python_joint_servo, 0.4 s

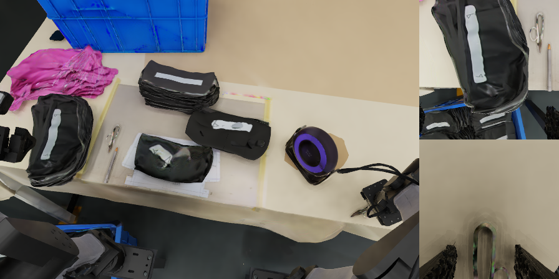R joints -39 97 51 -27 7 19, 252 -457 15, 15 -29 -95, -86 -51 2, 47. L joints 58 80 87 -77 20 56, 199 448 248, 45 10 -89, -1 -99 -12, 93. Camera 23 -20 752, 43 7 -90, 16 -99 0
right.servo_j([-0.672, 1.685, 0.896, -0.466, 0.125, 0.332])
right.gripper.move(0.047)
left.servo_j([1.018, 1.395, 1.523, -1.339, 0.344, 0.982])
left.gripper.move(0.093)

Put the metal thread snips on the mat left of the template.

right.servo_j([-0.674, 1.695, 0.861, -0.419, 0.110, 0.328])
right.gripper.move(0.048)
left.gripper.move(0.094)
